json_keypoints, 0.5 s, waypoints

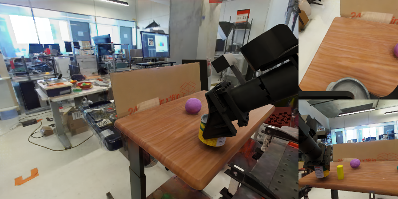R 423 119 43, 76 21 -61, 27 -96 1, 62. Camera 260 439 240, 75 -57 -33, -61 -80 -1
{"arm": {"points": [331.2, 93.5, 116.0, 412.0, 158.1, 42.7, 434.0, 79.6, 43.2]}}

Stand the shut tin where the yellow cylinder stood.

{"arm": {"points": [321.2, 91.5, 105.7, 405.7, 135.6, 29.9, 416.5, 96.2, 30.1]}}
